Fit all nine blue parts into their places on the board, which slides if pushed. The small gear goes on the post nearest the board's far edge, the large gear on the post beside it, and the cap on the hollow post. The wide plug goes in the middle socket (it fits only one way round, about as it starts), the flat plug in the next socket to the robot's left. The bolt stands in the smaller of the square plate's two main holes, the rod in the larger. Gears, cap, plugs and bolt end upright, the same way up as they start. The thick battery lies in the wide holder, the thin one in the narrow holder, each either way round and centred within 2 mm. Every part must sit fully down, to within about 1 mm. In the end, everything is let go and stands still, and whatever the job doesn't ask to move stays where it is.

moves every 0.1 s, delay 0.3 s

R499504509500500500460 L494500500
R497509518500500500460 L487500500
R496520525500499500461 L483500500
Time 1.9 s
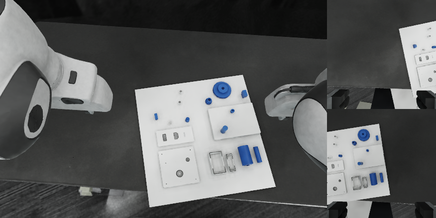C570 R573628293501600499600499500078e571541180 L451625295499600501600501494078e447542179

R495527525500497500483 L485500500
R497522517500497500505 L491500500
R497521516500498500500 L492500500
R497523517500497500500 L491500500
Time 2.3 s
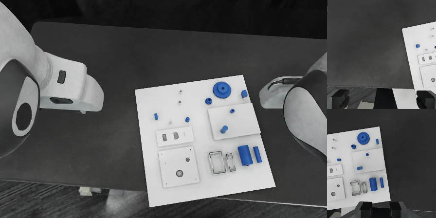C570 R572635301501600499600499502020e571537190 L446625295499600501600501494078e447542178

R496532521500497500500 L489500500
R498523515 L492500500
R498519515501498500500 L493500501
R498520515 L492500501
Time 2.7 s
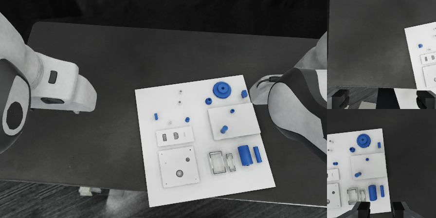C570 R572644306500600499600500505025e572535201 L443625295499600501600501494078e447542178

R497533519500497500500 L489500501
R498524514 L492500501
R497519515500498500500 L493500501
R497520515501498500500 L492500501
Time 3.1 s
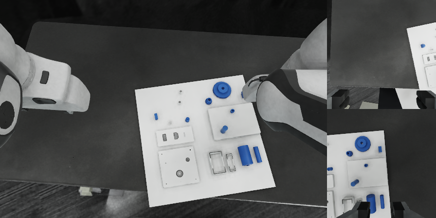C570 R571656313500600499600500508025e572535216 L439625295499600501600501494078e447542178

R496534519500497500500 L488500501
R498526514 L492500501
R498519514500498500500 L493500502
R498520516501497500500 L492500502
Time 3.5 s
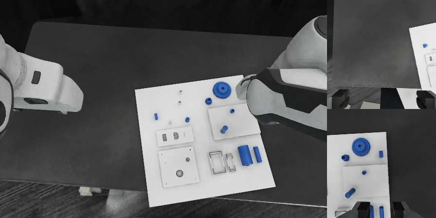C570 R570663318500600499599500511025e572536228 L437625295499600501600501494078e447542179

R497533519 L488500501
R498526514 L492501501
R497520514500498500500 L493500501
R497518515 L493500501
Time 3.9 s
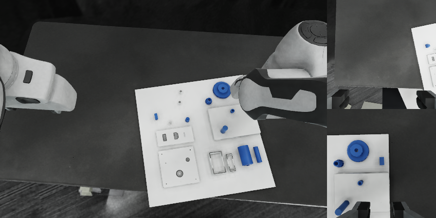C570 R569676325500600500599500514025e572541242 L433625295499600501600501494078e447542179

R497527516500497500500 L490500501
R498525514 L492500501
R499510508 L496501501
R499506507 L496500501
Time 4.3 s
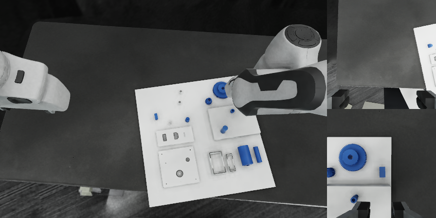C570 R568685330500600500599500517025e572546252 L430625295499600501600501494078e447541180

R499509507 L494500501
R499512508 L493500501
R499510508 L495501501
R499506506 L496501501
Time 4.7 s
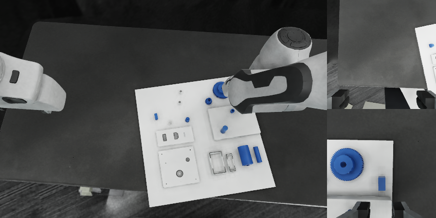C570 R568689333500600500598500518025e572550259 L428625295499600501600501494078e447541180

R499506505 L496500501
R499507505 L496500501
R499507505 L496500501
R500505504 L497500501
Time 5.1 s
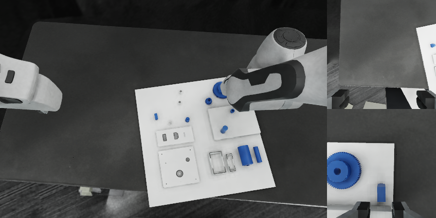C570 R568692335500600500598500518025e572553262 L427625295499600501600501494078e447541180

R500503502 L497500501
L498500502
hold
hold
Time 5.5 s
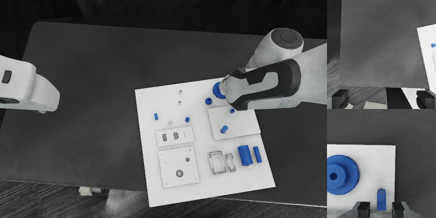C570 R568694336500600500598500518025e572554264 L426625295499600502600501494078e447541181

hold
R500505501
R500508501
R500510501500499500500
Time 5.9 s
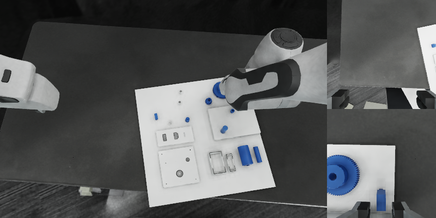C570 R568694336500600500598500518025e572555264 L426625295499600501600501494078e447541181

R500507500
R500505500
R500506500
R500508501
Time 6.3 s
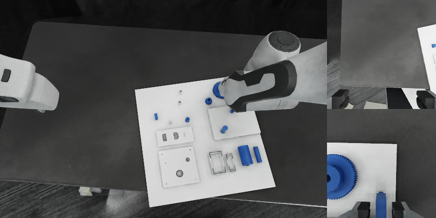C570 R568697337500600500598500519025e571557266 L426625296499600501600501494078e447541181

R500506501
R500502501
hold
hold
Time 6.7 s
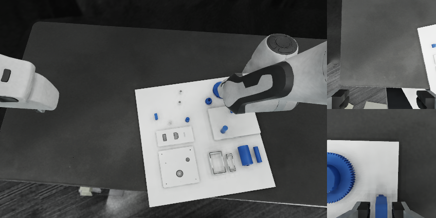C570 R568699337500600500598500519025e571558268 L426625296499600501600501494078e447541181

hold
R500499500500500500475
R500500499500500500475
R500500499500500500489
R500500499500500500489
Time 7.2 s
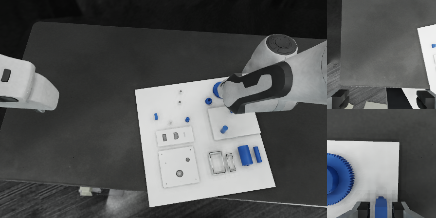C570 R568700337500600500598500519011e571558268 L426625296499600501600501494078e447541181

R500500500500500500489
R500490499
R499481499
R487477491
R476482484
R478493485
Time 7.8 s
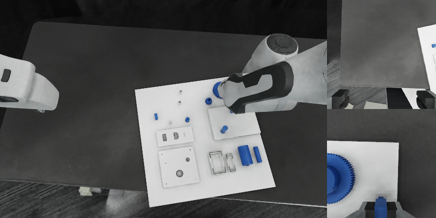C570 R568698337500600500598500519011e571557267 L426625296499600501600501494078e447541181

R480496487
R479496486
R470494480
R467494479500501500490
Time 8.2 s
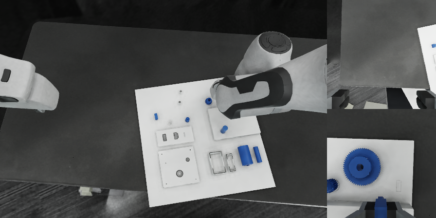C570 R560691332500600500598500519011e567551259 L426625296499600501600501494078e447541181

R472497481
R474499482
R470499481
R470499480501501500490
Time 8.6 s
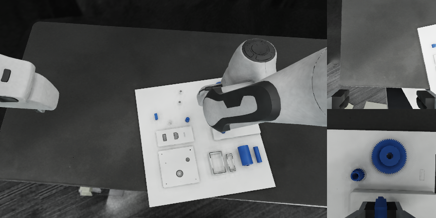C570 R548689325500600499598500518011e564549256 L426625296499600501600501494078e447541181

R472500482
R472502481
R471503482
R471503481500501500490
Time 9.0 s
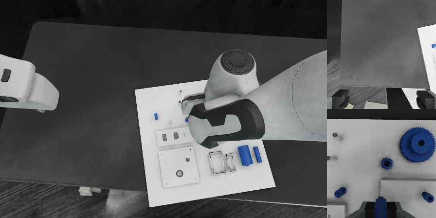C570 R535689316500600500598500518011e559548253 L426625296499600501600501494078e447541181

R471505482
R475506484
R478507487
R483506489
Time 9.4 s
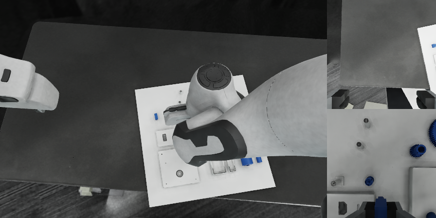C570 R523690309500600500599500517011e554548251 L426625296499600501600501494078e447541181

R491503495
R493504496
R493506496
R490507495
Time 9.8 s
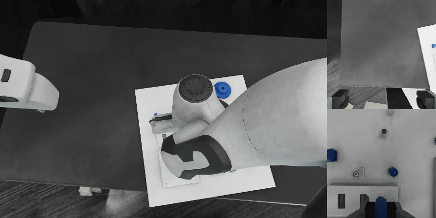C570 R515692304500600500599500517011e550549250 L426625296499600501600501494078e447541181

R491505497
R494503499
R495504498
R494505497
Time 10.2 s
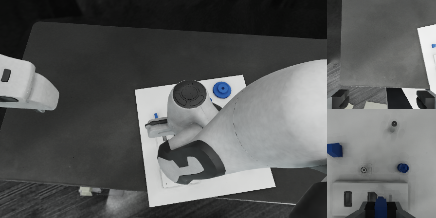C570 R512694302500600500599500517011e548549251 L426625296499600501600501494078e447541181

R493505497
R496503499
hold
hold
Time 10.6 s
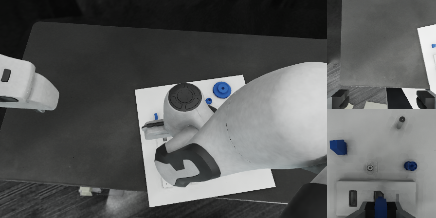C570 R511695301500600500599500517011e547550251 L426625296499600501600501494078e447541181

hold
hold
hold
hold
R500503501500501500490
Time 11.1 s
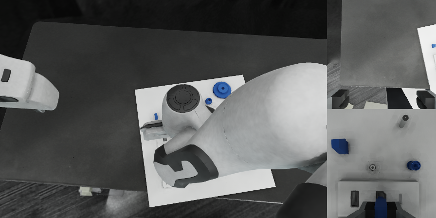C570 R510696301500600500599500517011e546551252 L426625296499600501600501494078e447541181

R500506501
R500505500
R500503500
hold
R500501500
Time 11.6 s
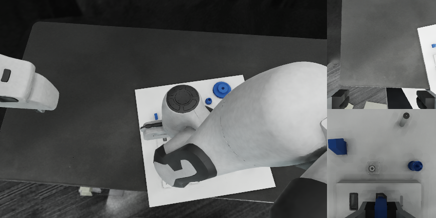C570 R510697301500600500599500516011e546551252 L426625296499600501600501494078e447541181

hold
R500502500
R500502500
R500505500
R500507500
R500506501
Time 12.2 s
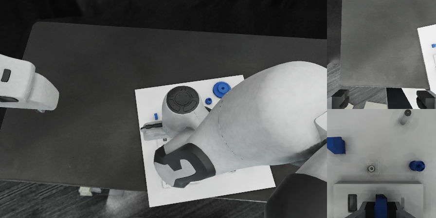C570 R510698301500600500599500516011e545552253 L426625296499600501600501494078e447541181

R500502501
hold
hold
hold
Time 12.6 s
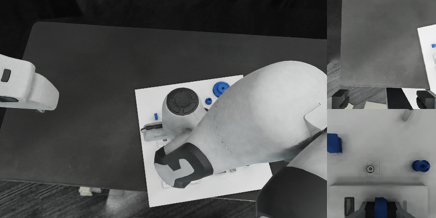C570 R510700301500600500599500516011e544553255 L426625296499600501600501494078e447541181

R500500500500500500514
R500500500500500500513
R500500500500500500512
hold
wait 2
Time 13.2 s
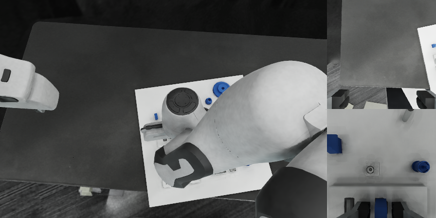C570 R510700301500600500599500516026e544553255 L426625296499600501600501494078e447541181

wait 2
R500492500
R500483500
R500472500
R499467499499498500500
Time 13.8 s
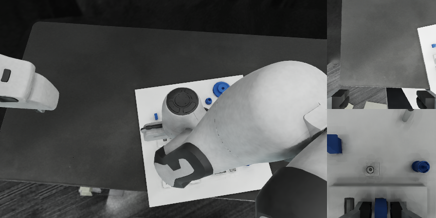C570 R510700301500600500599500516021e545553254 L426625296499600501600501494078e447541181

R489479509499497500500
R479491520500497500500
R479501519
R482505516499498500500
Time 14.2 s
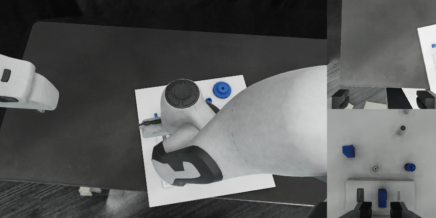C570 R509688302501600500598499518021e548548249 L426625296499600501600501494078e447541181

R486504514
R484505516500498500500
R486506513
R493502506
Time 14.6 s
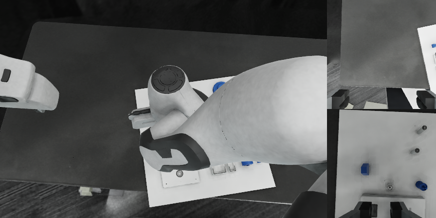C570 R501689310500600500598500521021e546551251 L426625296499600501600501494078e447541181

R495502504
R496504505
R494505506
R495505506
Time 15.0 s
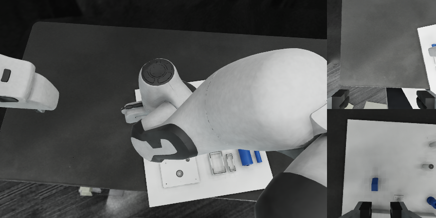C570 R497691314500600500598500522021e543554255 L426625296499600501600501494078e447541181

R496503505
R496503504
R495504505
R497503503
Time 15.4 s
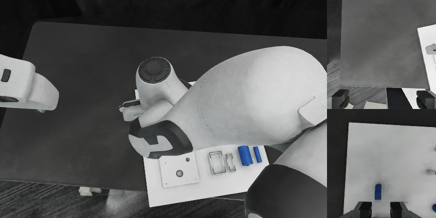C570 R495693316500600500598500522021e542556256 L426625296499600501600501494078e447541181

R499501502
hold
hold
hold
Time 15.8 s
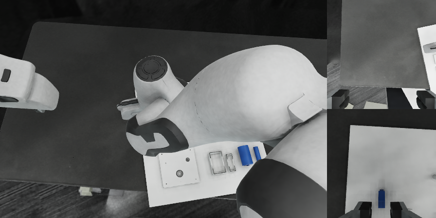C570 R494694317500600500598500522021e541557258 L426625296499600501600501494078e447541181

R500504500
R500507500
R500510500
R500507501
R500506501
R500506501
R499509500
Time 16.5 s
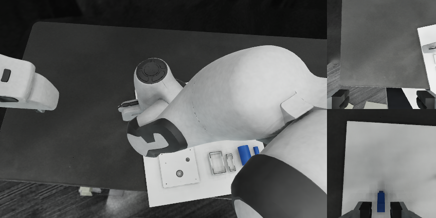C570 R494697317501600500598499522021e540559259 L426625296499600501600501494078e447541181

R499507500
R499503501
hold
hold
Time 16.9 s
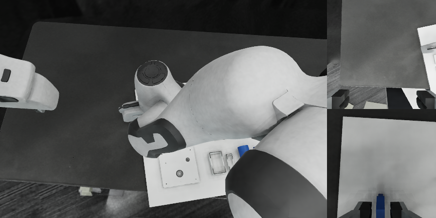C570 R494699317501600500598499522021e540560260 L426625296499600501600501494078e447541181

hold
hold
R500500500500500500478
R500500500500500500478
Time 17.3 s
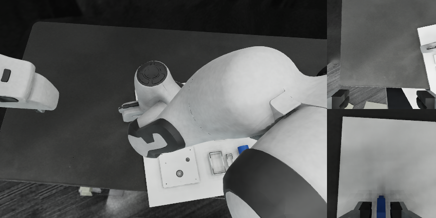C570 R494699317501600500598499522021e539560260 L426625296499600501600501494078e447541181

R500500500500500500490
R500500500500500500492
R500500500500500500492
R500500500500500500492
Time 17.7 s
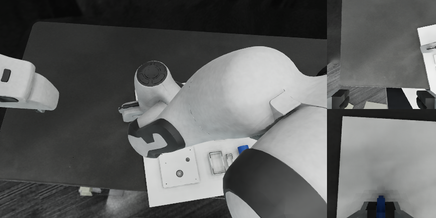C570 R494699317501600500598499522008e540559259 L426625296499600501600501494078e447541181

R503492494
R505484489
R509483478500501500492
R510488474500502501492
R510496475500503501492
R507497485
R505498489
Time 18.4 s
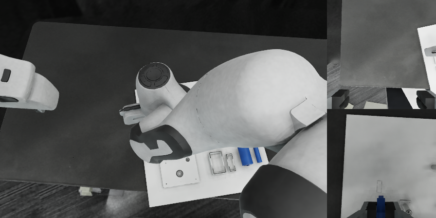C570 R496694312501600500598499521008e542556256 L426625296499600501600501494078e447541181

R504501490500501500492
R505503488
R504502491500502500492
R503500493
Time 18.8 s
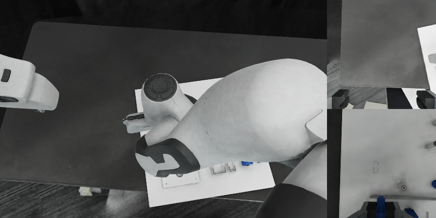C570 R499694305500600500598500518008e543553252 L426625296499600501600501494078e447541181

R503500494
R503501493
R504501492
R503500495
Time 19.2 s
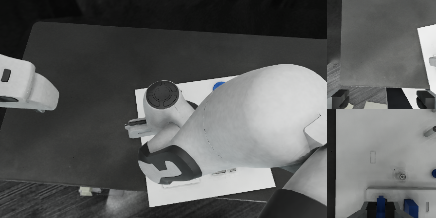C570 R500695302501600500599499517008e543552252 L426625296499600501600501494078e447541181

R501499498
hold
hold
hold
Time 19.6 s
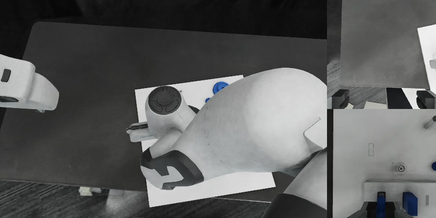C570 R501695300500600500599500517008e543552251 L426625296499600501600501494078e447541181

R500502499500501500492
R501505499
R500505499
R500504500
R500502501
R500502501
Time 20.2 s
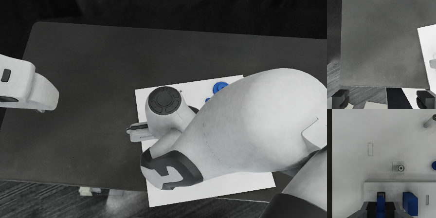C570 R501697299501600500599500516008e542552251 L426625296499600501600501494078e447541181

R500502500
R499502500
R499503500
R500505500
R500508500
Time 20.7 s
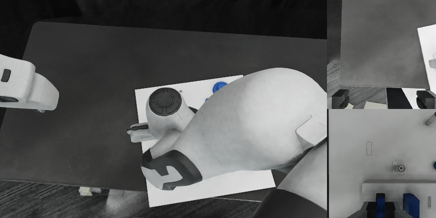C570 R501697299500600500599500516008e542553252 L426625296499600501600501494078e447541181

R500506500
R499503500
hold
hold
hold
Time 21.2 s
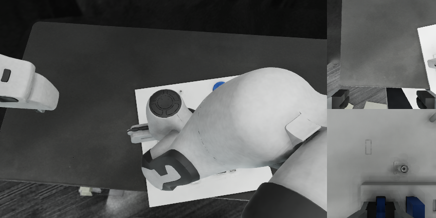C570 R501700299500600500599500516008e541554253 L426625296499600501600501494078e447541181

hold
R500500500500500500516
R500500500500500500516
R500500500500500500516
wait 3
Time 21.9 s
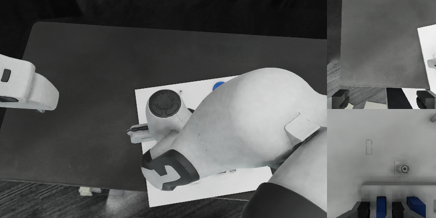C570 R501699299500600500599500516026e541554253 L426625296499600501600501494078e447541181

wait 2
R500491500
R500482500
R503472501
R505469501
